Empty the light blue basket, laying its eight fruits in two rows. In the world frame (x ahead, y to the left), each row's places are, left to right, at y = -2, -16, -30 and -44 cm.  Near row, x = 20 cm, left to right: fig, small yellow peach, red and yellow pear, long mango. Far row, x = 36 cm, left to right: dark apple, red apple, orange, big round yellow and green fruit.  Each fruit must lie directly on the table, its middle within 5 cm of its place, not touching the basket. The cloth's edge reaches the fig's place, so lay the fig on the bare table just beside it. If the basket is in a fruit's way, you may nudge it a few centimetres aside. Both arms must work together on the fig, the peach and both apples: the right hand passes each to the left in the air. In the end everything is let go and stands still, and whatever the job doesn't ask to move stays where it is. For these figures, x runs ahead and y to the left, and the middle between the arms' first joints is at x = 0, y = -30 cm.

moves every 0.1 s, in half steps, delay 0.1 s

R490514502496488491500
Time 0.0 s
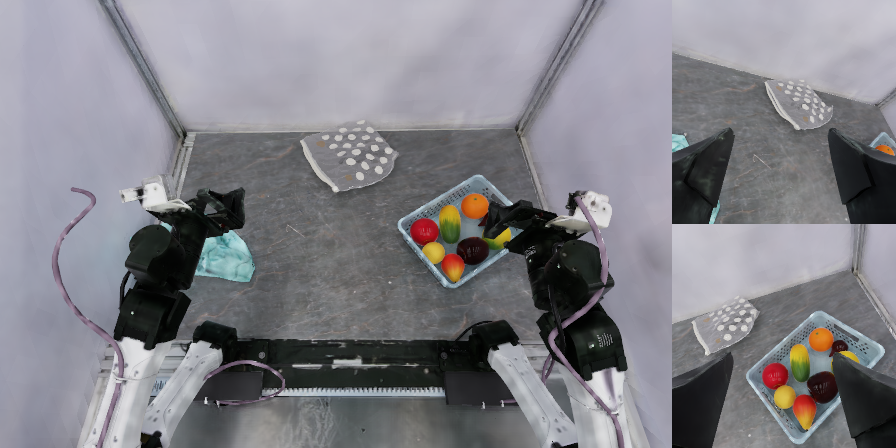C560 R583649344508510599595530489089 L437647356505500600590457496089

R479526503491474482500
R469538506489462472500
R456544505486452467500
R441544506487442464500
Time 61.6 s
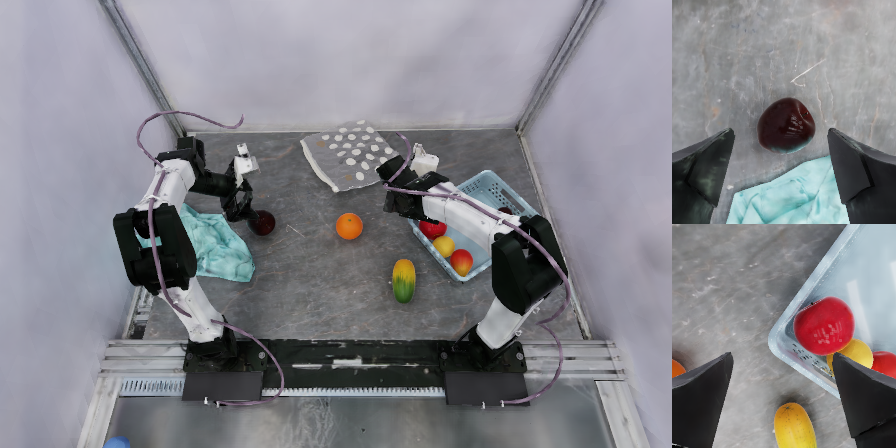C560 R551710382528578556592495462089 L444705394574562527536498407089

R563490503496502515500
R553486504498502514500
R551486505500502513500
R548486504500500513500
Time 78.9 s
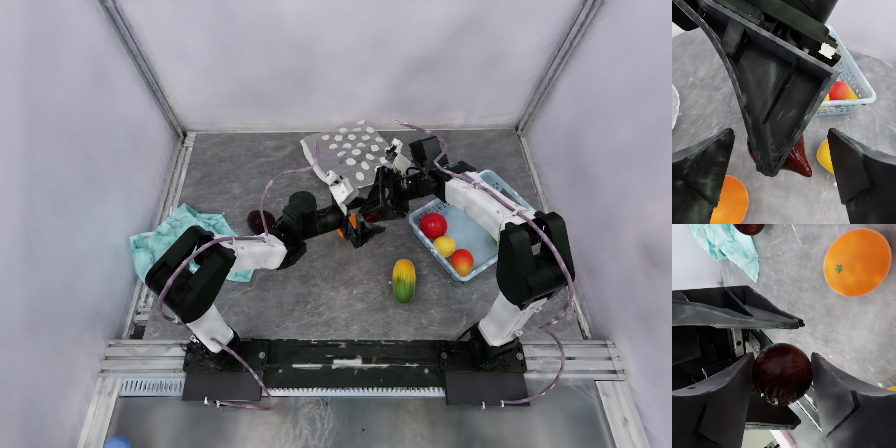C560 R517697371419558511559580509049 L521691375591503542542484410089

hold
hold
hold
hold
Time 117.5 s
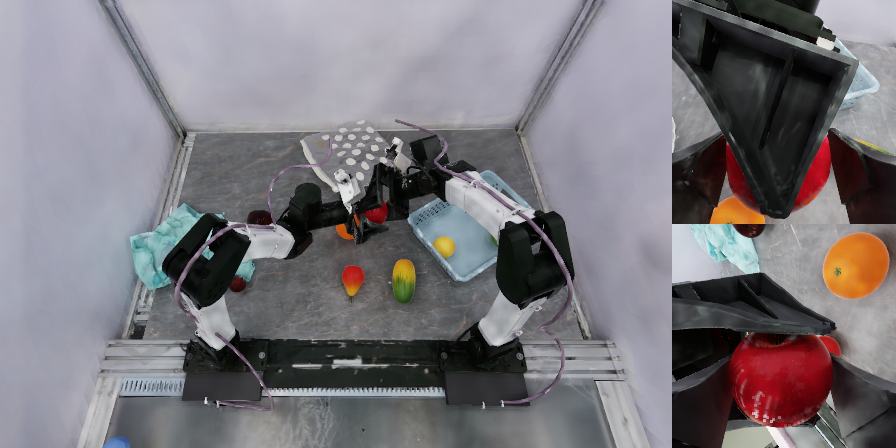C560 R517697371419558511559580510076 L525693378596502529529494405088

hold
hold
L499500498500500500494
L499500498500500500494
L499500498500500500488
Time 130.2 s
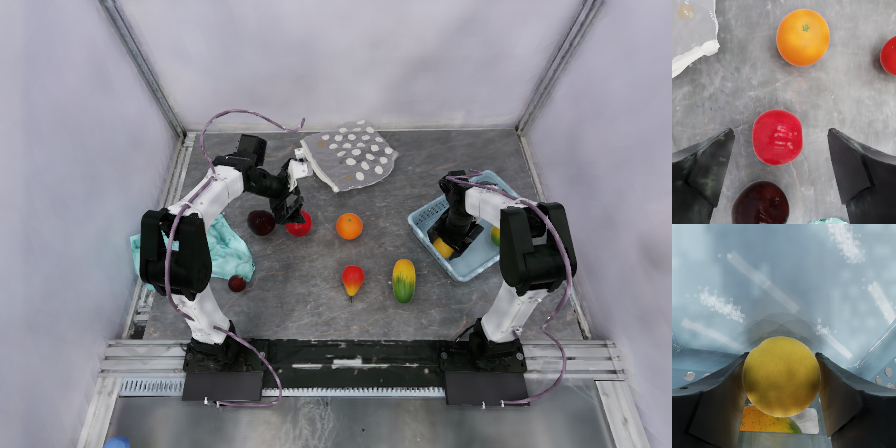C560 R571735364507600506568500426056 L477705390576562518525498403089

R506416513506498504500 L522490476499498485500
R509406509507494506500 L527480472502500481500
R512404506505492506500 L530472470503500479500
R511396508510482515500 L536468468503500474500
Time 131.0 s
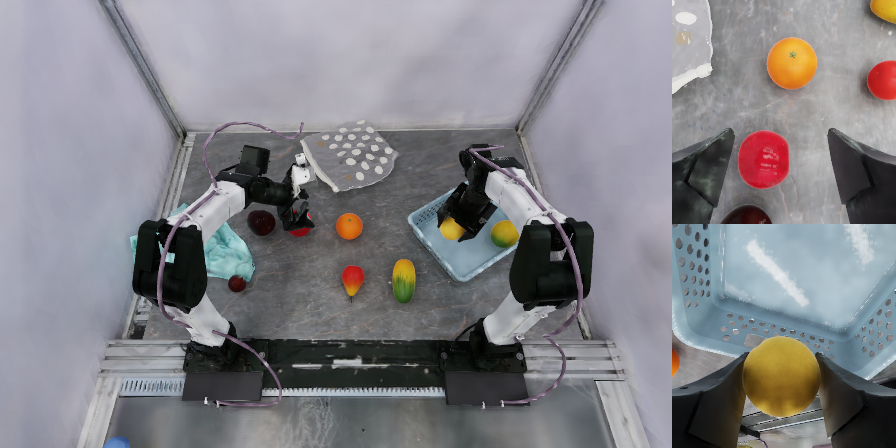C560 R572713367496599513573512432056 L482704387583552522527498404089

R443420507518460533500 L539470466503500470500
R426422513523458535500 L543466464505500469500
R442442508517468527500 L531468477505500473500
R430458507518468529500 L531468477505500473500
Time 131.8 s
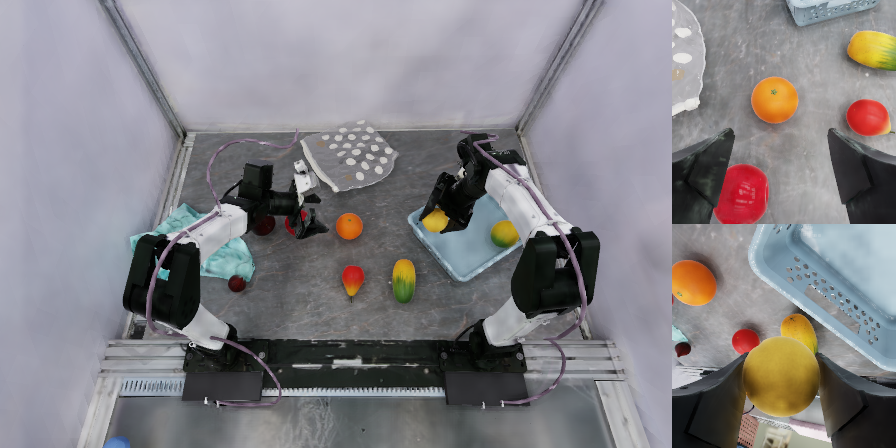C560 R557702367466593517581537455056 L490700381590535525529496404089

R430478515524472526500 L524472475505500478500
R421476515525468530500 L527472474505500478500
R414474519527468534500 L528468476506500475500
R431478517524472528500 L523472478506500480500
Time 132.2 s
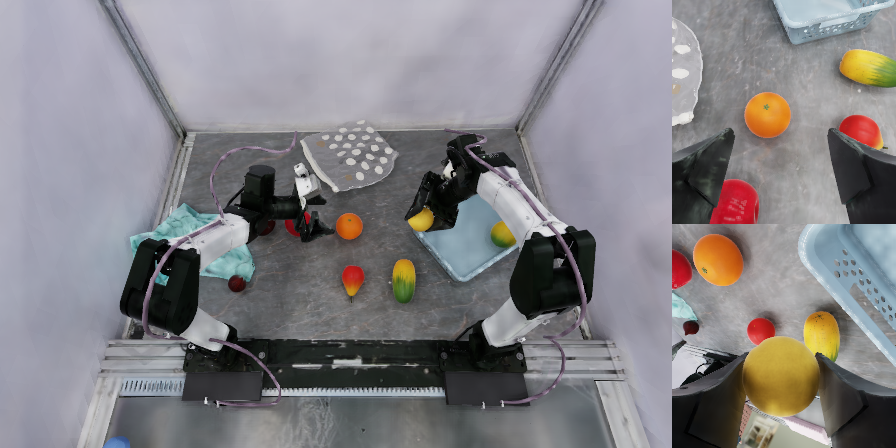C560 R547701367454587517581549467056 L494698379592527527529495404089

R419478516526468532500 L524470475507500477500
R414478519528466535500 L525468477509498476500
R428482516523472529500 L518472478508498479500
R424482516523470531500 L521472479508498479500
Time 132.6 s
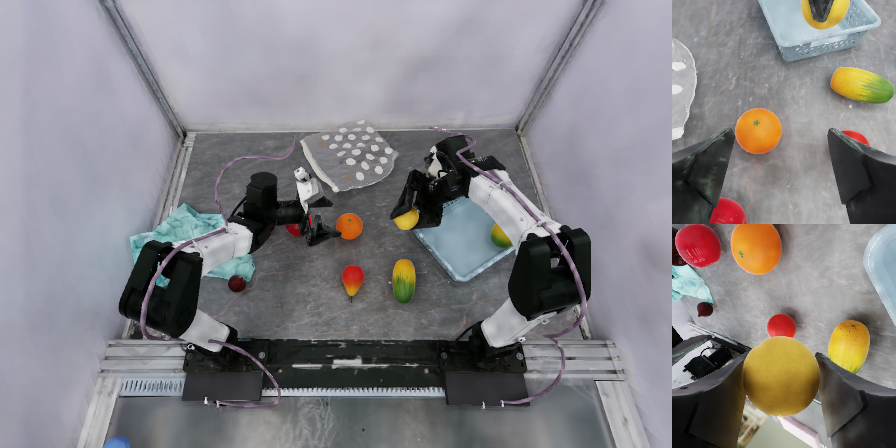C560 R537699368442579518577561481056 L498697376595519526528493404089

R429486518521472530500 L517468485508496481500
R429488518521472530500 L517472485508494481500
R442492514517476523500 L510478489507494486500
R451490512517478521500 L507482492505494487500
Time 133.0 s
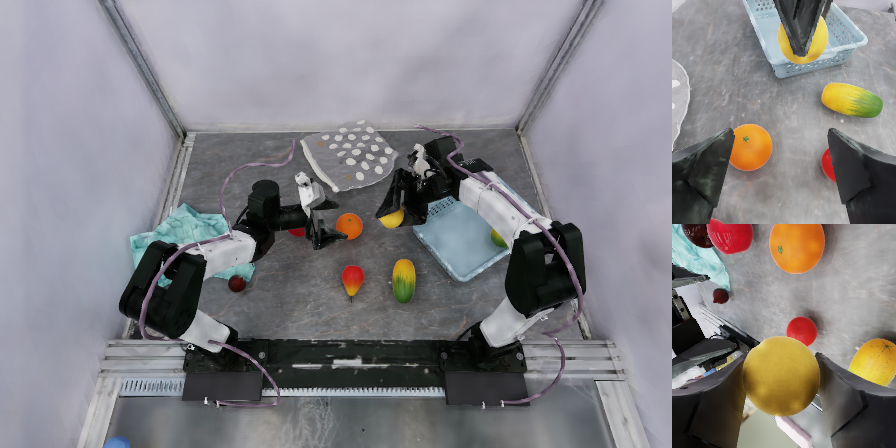C560 R528698369432571515571570492056 L502694373596511526527494404089

R458488513517480521500 L504484494504494489500
R458488513516482519500 L503488492504494489500
R459490513516482519500 L504494489502494490500
R463490511515484517500 L501496493501494493500
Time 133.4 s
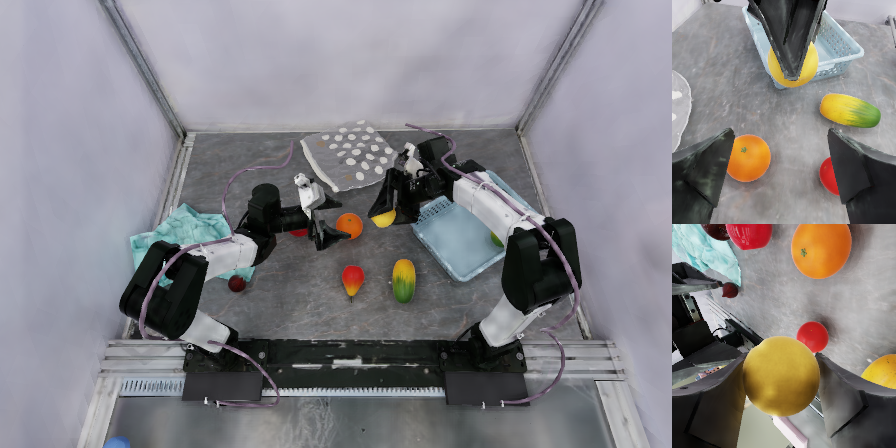C560 R524698369427567513567574498056 L503692372596506527527495404089

R465490510515484517500 L502498495501494493500
R467492509514484516500 L502500495499494494500
R467494509513484514500 L501502493499494494500
R473494508510486513500 L499506494498496496500
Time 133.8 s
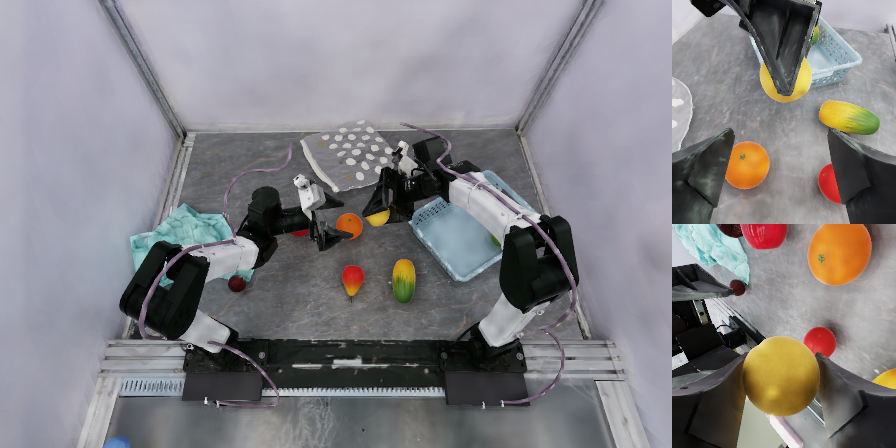C560 R520697370423563512564577503056 L504690372596502528528495404089

R479494508511490510500 L496508495
R485490510511492510500 L495510498
R487490510511492510500 L495512498497496499500
R488490508511492508500 L495512498497496499500
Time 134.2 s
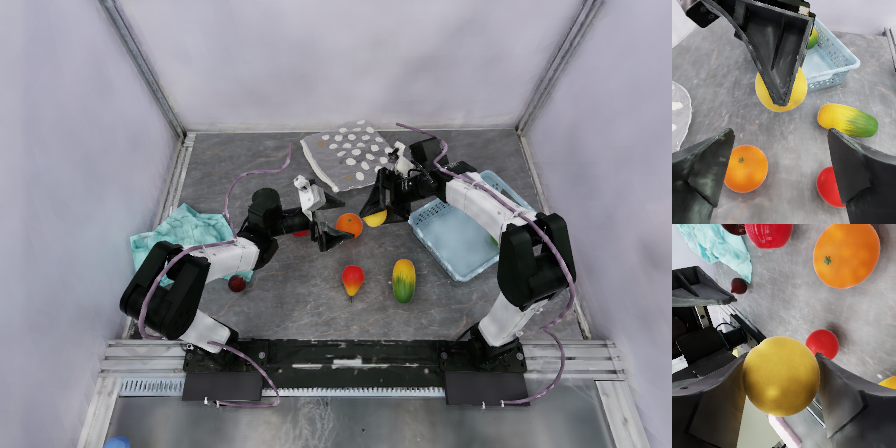C560 R519698370422562511563578504056 L505689371596501527527496404089

R487492506509492509500 L495512498496494500500
R489494505508492507500 L495512498496496500500
R493496503507494506500 L496506500
R496500502
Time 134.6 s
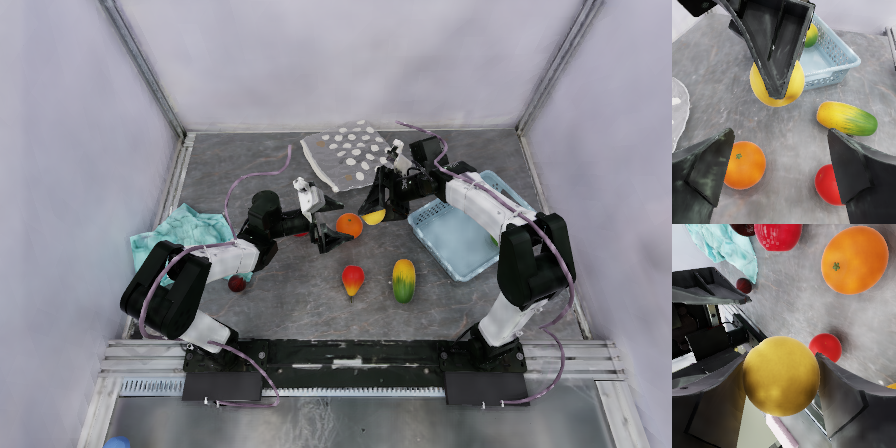C560 R517697370420559511560580508056 L504691371596501528528494404089

hold
hold
hold
R502504499
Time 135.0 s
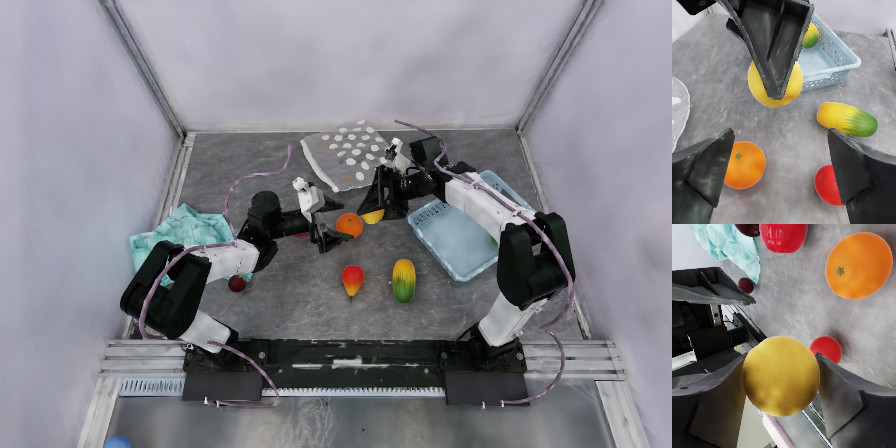C560 R517696371419558511559580511056 L504691371596501529529494404089

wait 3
L517502508
L535502517
L558502524
L572492530
L569478534507498497500
L559474532508496494500
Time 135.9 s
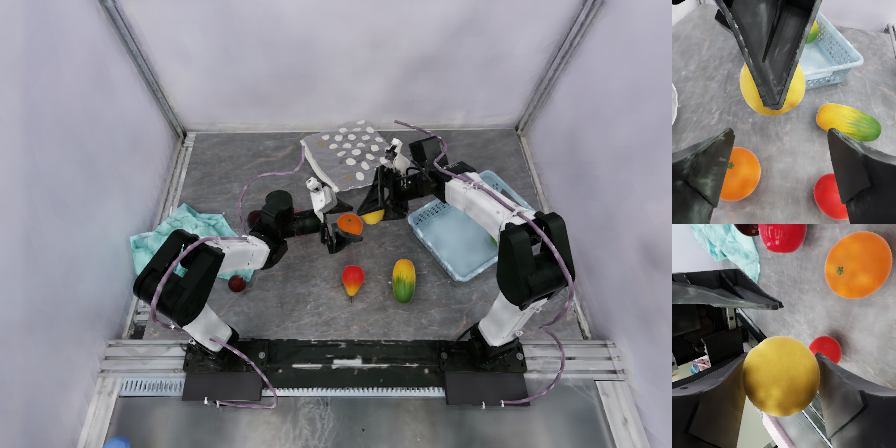C560 R517697371419558511559580511056 L511695372596504528528491404089

L549476528506496495500
L542476524506496495500
L539476521506498495500
L534474520506498495500
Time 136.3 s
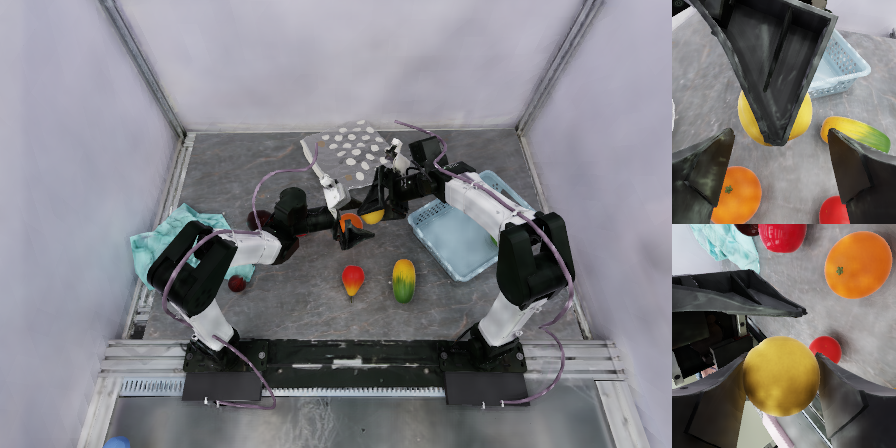C560 R517697371419558511559580511056 L517695375596504529529492405089

L530476517506500495500
L529476515507500497500
L531476514507500497500
L528476513505500497500
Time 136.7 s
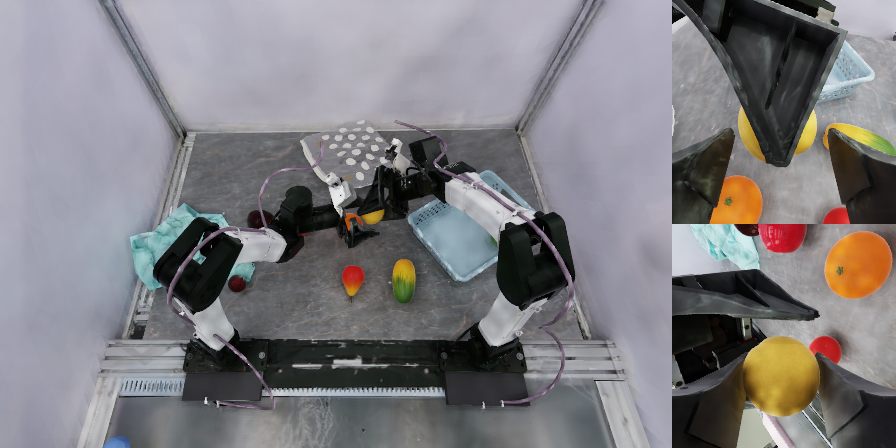C560 R517697371419558511559580511056 L520695376596503529529492405089

L523480511
L516482510
L513486509
L512488507
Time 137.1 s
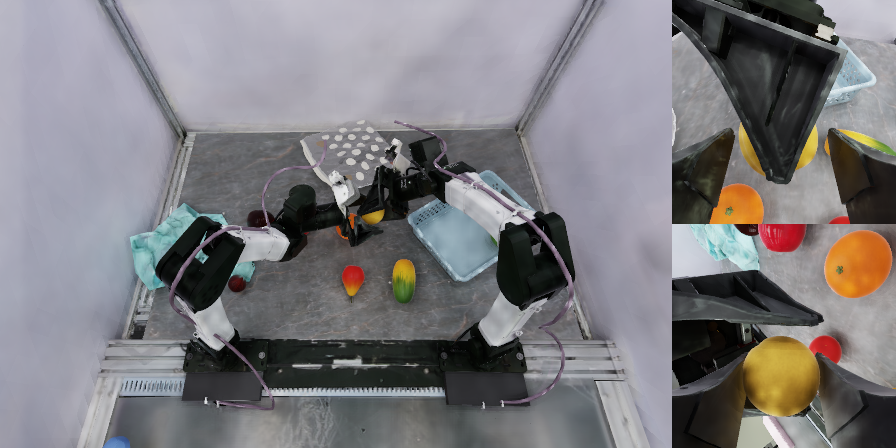C560 R517697371419558511559580510056 L522694376596503529529493405089

L512486507
L512488506
L506494504
hold
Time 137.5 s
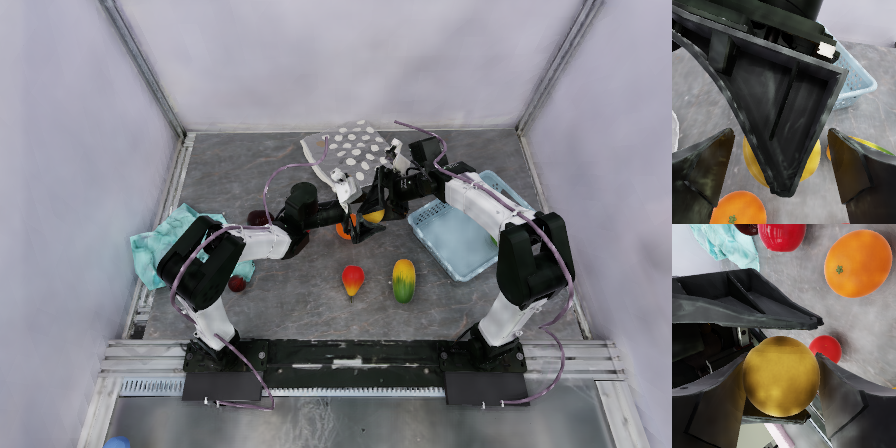C560 R517697371419558511559580510056 L524692377596501529529494405089

L500506500
L500504500
hold
hold
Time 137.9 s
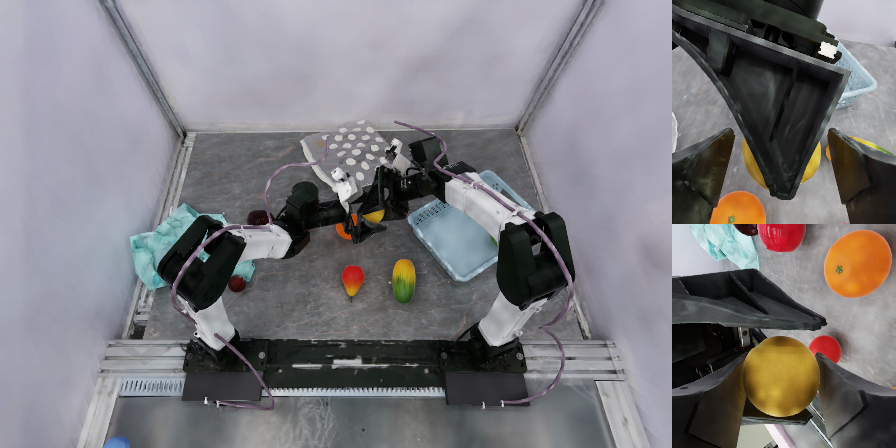C560 R517697371419558511559580510056 L524692377596502529529494405089

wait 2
L500498500502500499494
L500498500502500499494
L500498500502500499488
L500498500502500499488
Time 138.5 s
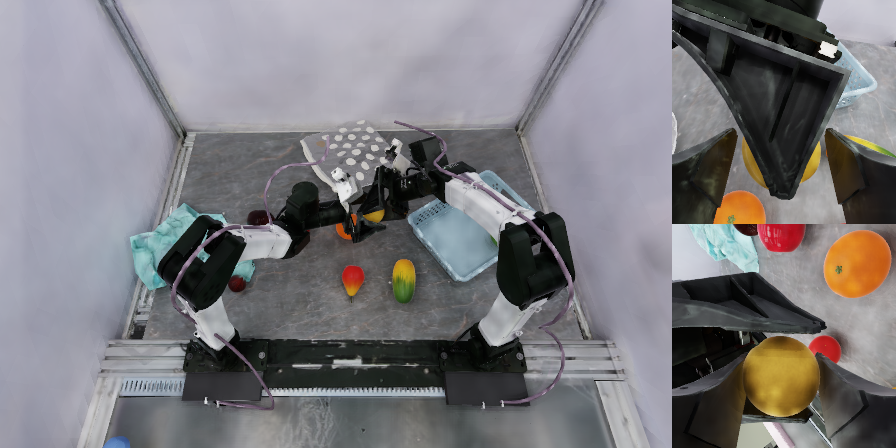C560 R517697371419558511559580510056 L524692377596502529529493405082

L500498500502500499488
L500498500502500499488
L500498500502500499488
L500498500502500499488
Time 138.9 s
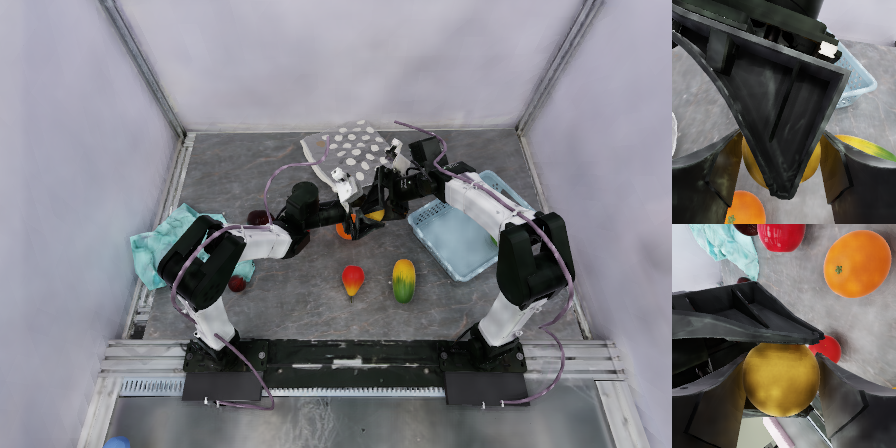C560 R517697371419558511559580510056 L524692377596502529529493405065

L500498500502500499488
L498498501502500499488
L498498501502500499488
L498498501502500499488
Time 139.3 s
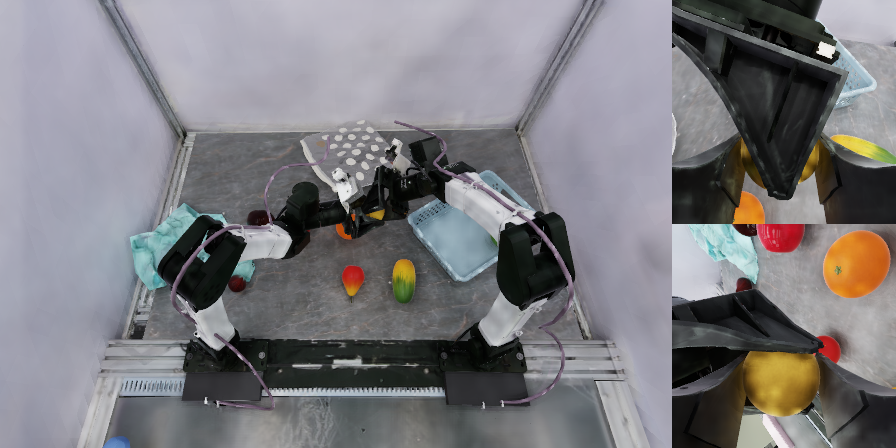C560 R517697371419558511559580510056 L524692377596502529529494405057

L498498501502500499488
L498498501502500499494
L498498501502500499494
R499498498500500500522 L498498501502500499494
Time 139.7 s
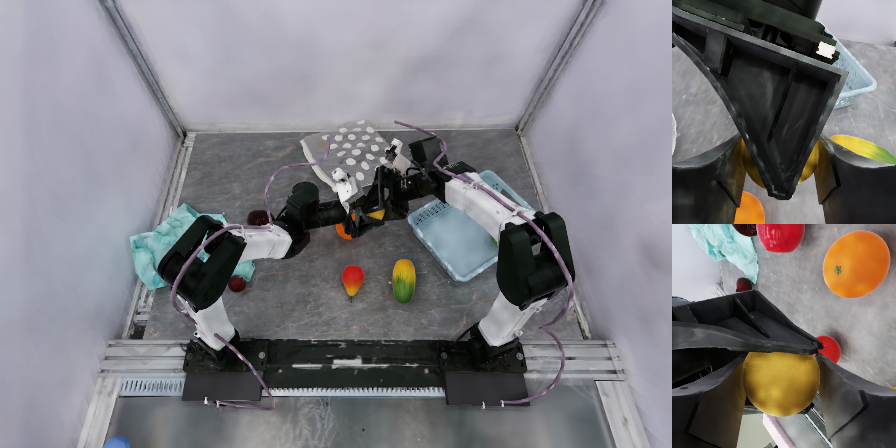C560 R517697371419558511559580510056 L524692377596502529529494405056

R499498498500500500522 L498498501502500499504
R499498498500500500518
L498504501
L497508499
